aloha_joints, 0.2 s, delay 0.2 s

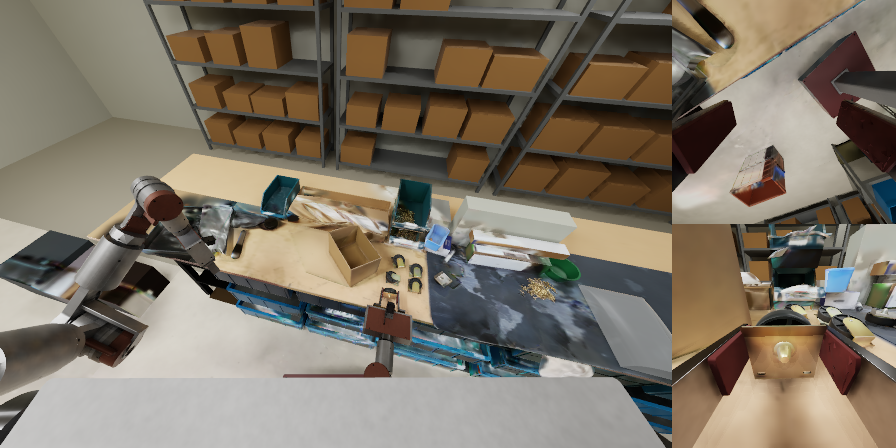R joints 100 -90 -144 -66 -85 65 108, 430 -204 37, 97 -25 -9, -25 -97 0, 51. L joints -116 -71 119 -111 -36 121 2, 465 409 199, -1 -4 -100, -69 -72 4, 84. Torso joints 364. Base. Camera 63 0 830, 67 -1 -74, 0 -100 1
[-2.031, -1.237, 2.074, -1.935, -0.636, 2.111, 0.043, 1.00, 1.738, -1.573, -2.514, -1.155, -1.478, 1.138, 1.878, 0.60, 0.364, 0.000, 0.000, 0.000]

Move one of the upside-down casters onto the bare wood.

[-2.031, -1.237, 2.074, -1.935, -0.636, 2.111, 0.043, 1.00, 1.740, -1.581, -2.516, -1.143, -1.480, 1.146, 1.882, 0.80, 0.364, 0.000, 0.000, 0.000]
